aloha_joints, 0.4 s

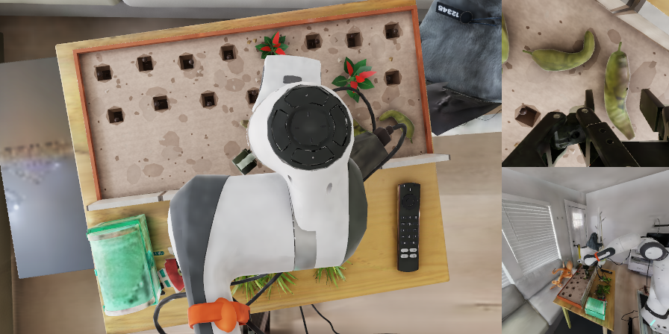R joints 0 12 3 -107 -1 118 -35, 602 39 67, -2 0 -100, -65 76 1, 48. Camera 602 102 777, -6 -5 -100, 0 -100 5
[0.008, 0.201, 0.060, -1.871, -0.025, 2.062, -0.612, 0.54]

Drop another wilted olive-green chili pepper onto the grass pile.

[0.008, 0.199, 0.059, -1.930, -0.027, 2.147, -0.603, 0.54]
